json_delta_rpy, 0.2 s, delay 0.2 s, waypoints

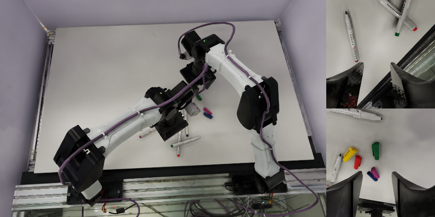R 381 -119 69, 1 1 -100, 48 -88 0, 48. L 197 45 101, -1 -17 -99, -87 -49 9, 48. Camera -9 60 884, 36 -2 -93, -5 -100 1

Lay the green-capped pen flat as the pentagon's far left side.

{"right": {"position": {"x": -1.9, "y": -2.0, "z": -29.4}, "rotation": {"roll": -1.1, "pitch": 1.9, "yaw": -0.4}}, "left": {"position": {"x": 8.5, "y": 14.4, "z": 1.5}, "rotation": {"roll": 4.4, "pitch": -4.0, "yaw": -0.2}, "grip": 0.57}}
